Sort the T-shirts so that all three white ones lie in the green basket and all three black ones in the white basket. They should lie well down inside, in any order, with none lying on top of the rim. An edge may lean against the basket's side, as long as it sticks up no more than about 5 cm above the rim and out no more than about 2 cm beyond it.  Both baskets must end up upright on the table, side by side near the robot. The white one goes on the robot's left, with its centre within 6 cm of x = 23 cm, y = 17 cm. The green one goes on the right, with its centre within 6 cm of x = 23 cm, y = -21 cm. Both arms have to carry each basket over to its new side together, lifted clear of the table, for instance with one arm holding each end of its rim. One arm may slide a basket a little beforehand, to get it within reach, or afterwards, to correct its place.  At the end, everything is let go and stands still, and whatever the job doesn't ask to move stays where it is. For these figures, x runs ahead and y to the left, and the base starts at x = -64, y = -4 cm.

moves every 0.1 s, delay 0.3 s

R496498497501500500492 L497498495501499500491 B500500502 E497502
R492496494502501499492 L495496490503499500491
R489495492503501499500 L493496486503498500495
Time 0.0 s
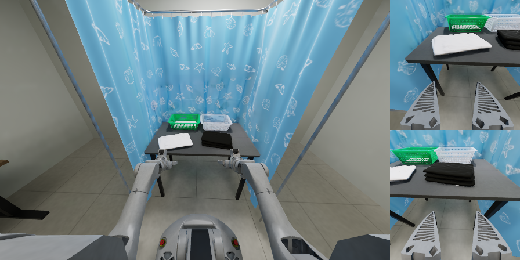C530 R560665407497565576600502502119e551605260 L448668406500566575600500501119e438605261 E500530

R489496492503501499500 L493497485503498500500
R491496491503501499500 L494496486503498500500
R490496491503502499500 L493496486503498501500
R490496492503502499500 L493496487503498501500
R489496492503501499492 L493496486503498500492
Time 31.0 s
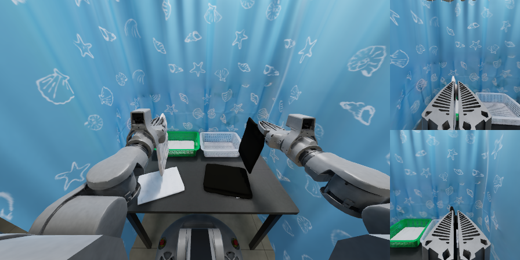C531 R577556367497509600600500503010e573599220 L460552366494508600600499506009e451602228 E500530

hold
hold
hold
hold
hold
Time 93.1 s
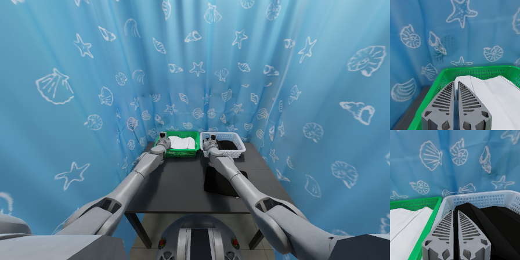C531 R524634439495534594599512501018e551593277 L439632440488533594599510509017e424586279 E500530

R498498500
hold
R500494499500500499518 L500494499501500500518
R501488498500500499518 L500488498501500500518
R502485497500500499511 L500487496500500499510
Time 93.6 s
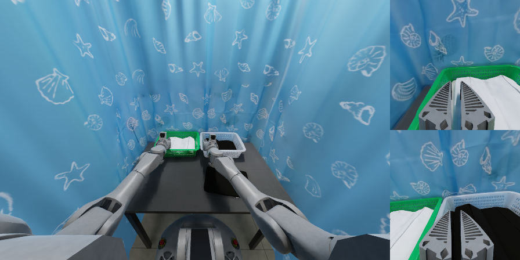C531 R523634439495533594599511502027e552593277 L439632440488534593599510509027e424586279 E500530

R503488496 L501488495
R504489496 L501488496500500500500
R504488496501501500500 L501488496
R504488496 L501488496501500499500
R503493496 L501492496e501504494
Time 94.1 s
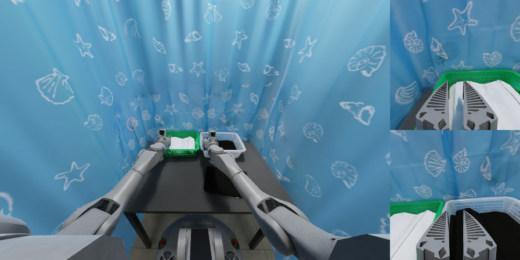C531 R523627439495533594600509502044e553594277 L439625439488533594599509509043e424587278 E500530

R503498497 L500499497
R504502498 L501503498
R503503499 L500503498
R503503499 L500502499
R502503499 L500502499
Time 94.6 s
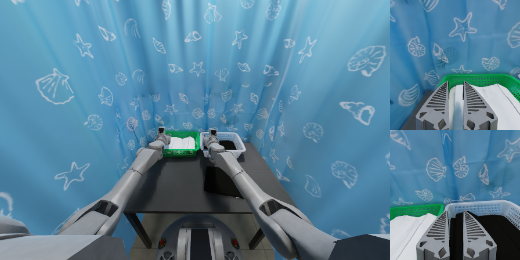C531 R524622438495531595600509502044e554594275 L440620438489532594599508509043e423587276 E500530

R502502499
hold
hold
hold
hold
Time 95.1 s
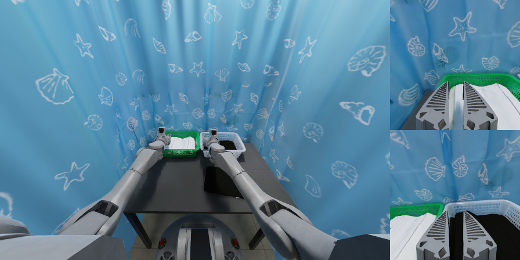C531 R524623437496532595600509502044e554595275 L440621438489532594599508509043e423587276 E500530

R504500495 L502500498
R507500490501501499500 L503500497
R509501488 L504499497499501500500
R508500488 L505499497
R509499487501501498500 L505498497
R510501487 L505498497500500498500
R509501487 L506499496
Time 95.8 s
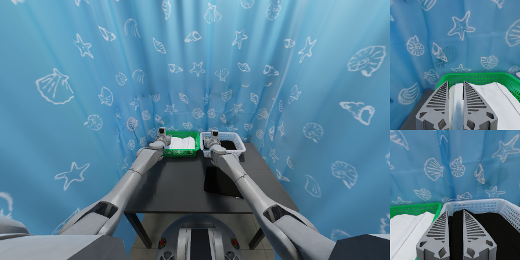C531 R527623434496531595600509501044e556596272 L441621437489533594599508509043e424588276 E500530

R507500491 L503499497
R507500491501501499506 L503499498
R508500490501501499506 L504499498
R509499488 L505499497499501499500
R510499488501501498500 L506499496
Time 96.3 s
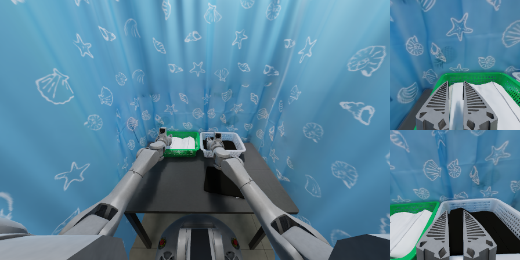C531 R531623428498531595600507500047e559599266 L443621436490533594599507508043e424588275 E500530

R510501487 L505498497
R509500487501501498500 L504499497
R510500487 L505499496499500498500
R507500492 L505499497
R507499492 L504498498
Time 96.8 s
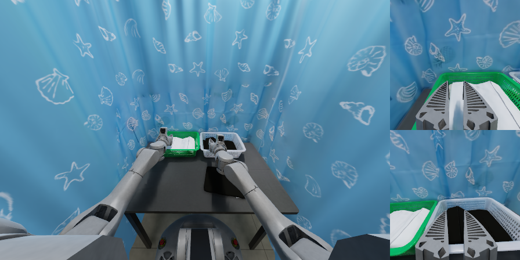C531 R536622422500529596600506498049e562601260 L445620434491534594599507507043e424589274 E500530

R507498490502501499500 L504499498
R509500488 L505499497
R509499487 L506499496
R509498487501501499500 L507499496499501499500
R509499487 L507499496
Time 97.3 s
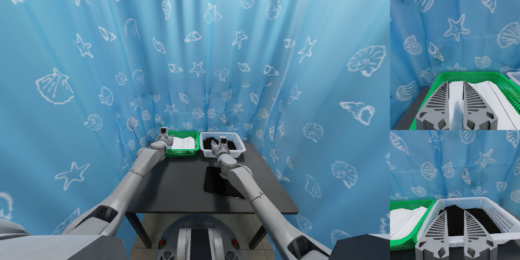C531 R540623417502528596600505497049e565602255 L446620433491535593600506508043e425589274 E500530

R509499488501501498500 L505499497
R507499492 L503499498
R506499492501500499505 L504499498500500498500
R507499490502501499505 L505499497
R508499488 L505499496
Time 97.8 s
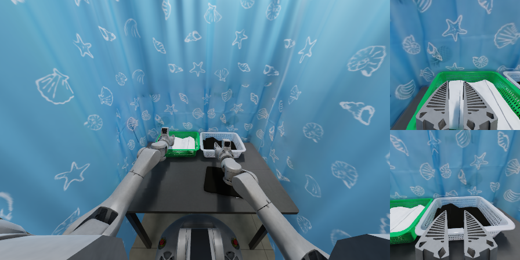C531 R544623412503527596600503496049e567602249 L449620432492536593600505507043e425590273 E500530

R508500487 L505499496499500499500
R509499487 L506499497
R508500487501501499500 L506498497
R507500487e500500485 L505498497500501499500
R506499492 L505499497
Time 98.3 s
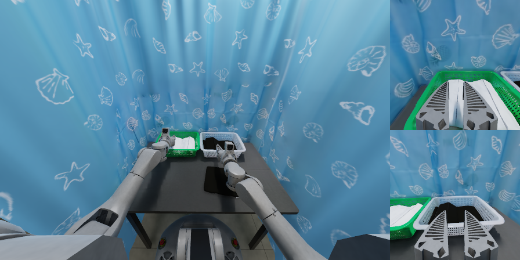C531 R548623406505526596600502495053e570603243 L451620430493537593600503506043e426591272 E500530

R504500492 L504499497
R505501490501500500500 L504499497499500499500
R507501487 L505499497
R508502487502501499500 L505498497
R507501487 L505498497500501499500
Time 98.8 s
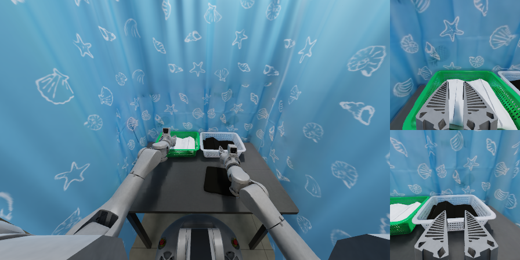C531 R551624402506526596600502494053e571602238 L453619429494537593600503506043e426591271 E500530

R507502487 L506499497
R508501487 L506499497499500499500
R505500492 L504499497
R504501491 L505498498
R505502490501501500500 L505498497500501498500
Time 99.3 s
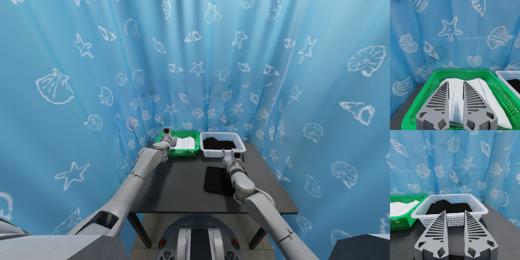C531 R556625395507524597600501492053e574601231 L455619428494538592600502505043e427591271 E500530

R505504487 L506499496
R506503487 L505499496
R507503487 L505499497
R507502488502500500500 L506499497
R506503487 L507499496499501499500
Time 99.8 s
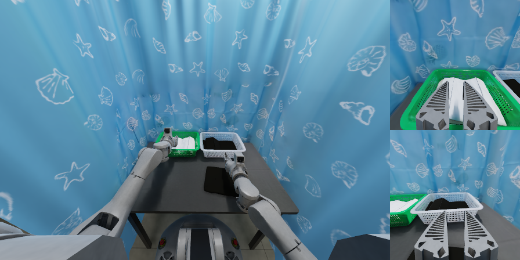C531 R558627391508524597600501492053e575600226 L457619426496538592600500505043e427592270 E500530

R504503491 L505499497
R504504491 L504499498
R505502490 L504498498
R506503488501501500500 L505498497499500499500
R506503488 L506499496
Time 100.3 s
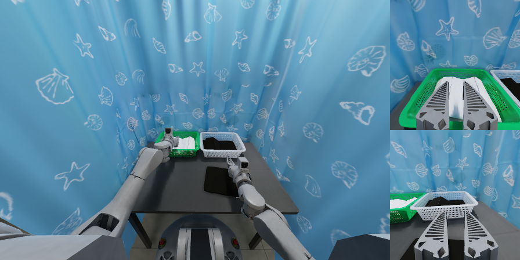C531 R562629385508523597600502491053e577598219 L459618425496539592600500504043e428592270 E500530

R507504487 L506498497
R507505487 L506498497500500498500
R506505487 L507499496
R503503491 L504499497
R503503491e497497491 L504499497
